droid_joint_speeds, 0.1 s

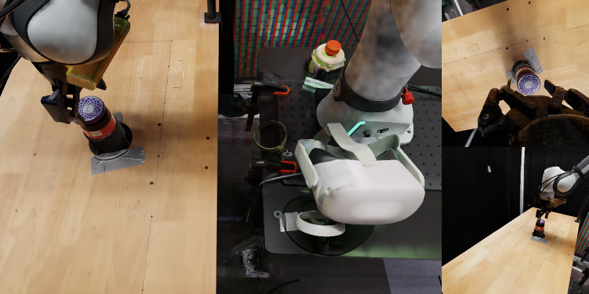R joints 1 15 7 -123 -3 139 20, 563 81 144, 0 0 -100, 19 98 0, 88. Camera 274 405 621, 3 -46 -89, -100 -7 0

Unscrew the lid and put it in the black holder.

[0.00, 0.06, -0.01, 0.00, -0.01, 0.05, 0.01, 0.00]
